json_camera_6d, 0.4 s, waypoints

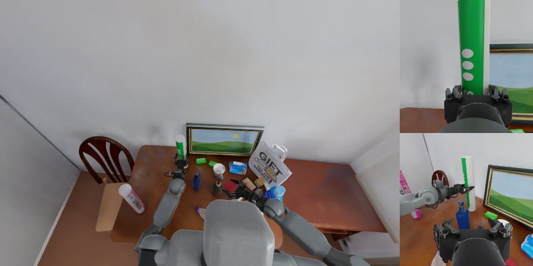R 167 325 1097, -69 -18 70, 67 -52 53, 89. L -134 148 1332, 2 -70 71, 100 3 0, 67. Camera 1366, 3 -63 -78
{"right": {"position": [0.167, 0.325, 1.097], "rotation": [-0.268, -0.834, -0.482, 0.671, -0.521, 0.528], "gripper": 0.089}, "left": {"position": [-0.134, 0.148, 1.332], "rotation": [0.026, -0.711, -0.702, 0.999, 0.032, 0.005], "gripper": 0.067}}

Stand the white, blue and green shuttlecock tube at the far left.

{"right": {"position": [0.080, 0.331, 1.178], "rotation": [-0.261, -0.757, -0.599, 0.560, -0.624, 0.545], "gripper": 0.089}, "left": {"position": [-0.124, 0.140, 1.377], "rotation": [0.032, -0.714, -0.699, 0.999, 0.049, -0.004], "gripper": 0.052}}
